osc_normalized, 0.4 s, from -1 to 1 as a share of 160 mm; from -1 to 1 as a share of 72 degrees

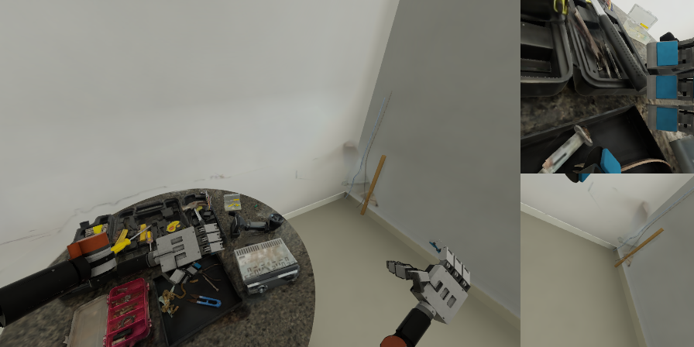R 561 -507 45, 70 11 -71, -12 99 3, 142, tips -102 -34 149, -164 -200 127, -135 -219 125, -105 -237 123. L 583 199 43, 54 1 -84, 67 -61 43, 43, tips -101 62 138, -101 119 137, -74 133 134, -45 145 129. Base. Camera 122 -1 709, 83 0 -55, 0 -100 0

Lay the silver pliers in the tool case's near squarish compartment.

[0.000, 0.000, 0.000, 0.000, 0.000, 0.000, -0.99, 0.000, 0.000, 0.000, 0.000, 0.000, 0.000, 0.000, 0.000, 0.000, 0.000, 0.000, 0.000, -0.004, -0.001, -0.053, -0.002, 0.000, -0.001, 0.42, 0.011, 0.020, -0.012, 0.000, 0.000, 0.000, 0.000, 0.000, 0.000, 0.000, 0.000, 0.000, 0.000, 0.000, 0.000]
